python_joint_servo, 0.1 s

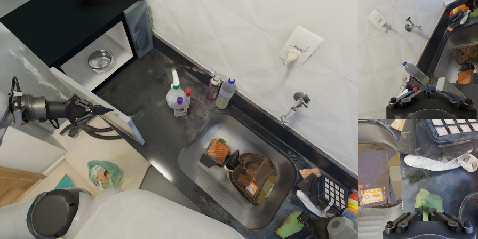R joints -70 -55 -19 127 146 -16 3, 227 -493 69, 12 -9 -99, -38 -92 4, 11. L joints 144 -35 -136 -129 -52 -8 65, 288 269 362, 51 -73 -45, -77 -14 -63, 0. Camera 123 -26 935, 34 14 -93, 37 -93 0
right.servo_j([-1.224, -0.968, -0.337, 2.212, 2.544, -0.271, 0.061])
right.gripper.move(0.011)
left.servo_j([2.517, -0.604, -2.366, -2.253, -0.913, -0.137, 1.133])
left.gripper.move(0.000)

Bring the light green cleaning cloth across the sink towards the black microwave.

right.servo_j([-1.184, -0.999, -0.332, 2.220, 2.545, -0.311, 0.055])
right.gripper.move(0.000)
